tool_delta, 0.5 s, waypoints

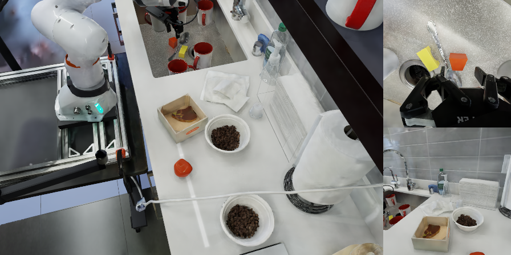R -90 1046 1247, 5 100 -6, -67 8 74, 66. Camera 942, 0 84 55, 100 0 0

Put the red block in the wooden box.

R498501542499500501499
